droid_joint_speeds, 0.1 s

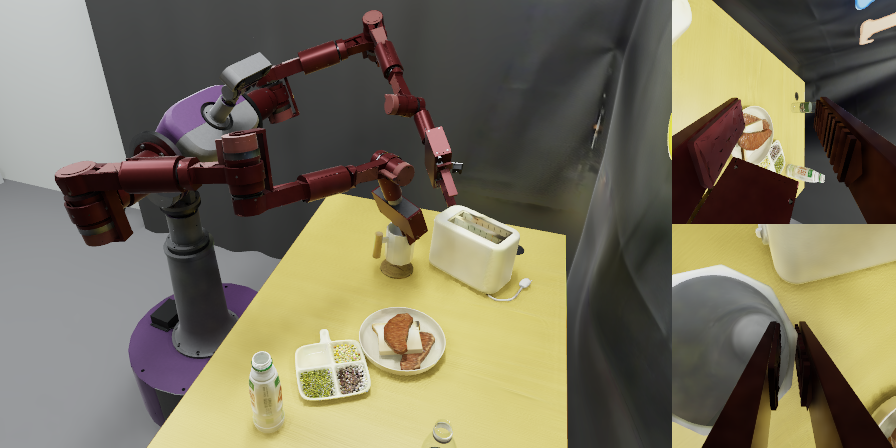R joints 48 105 -11 -46 104 63 3, 699 135 130, 21 33 -92, 84 -55 0, 8. L joints 120 -56 -144 -93 -118 3 -63, 798 126 298, 56 -68 -47, 8 -52 85, 46. Base. Camera 1003 -968 949, -36 74 -56, 90 43 0

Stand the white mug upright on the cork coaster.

[-0.10, 0.01, -0.06, 0.00, -0.05, -0.10, 0.01, 1.00, 0.00, 0.00, 0.00, 0.00, 0.00, 0.00, 0.00, 0.50, 0.000, 0.000, 0.00]
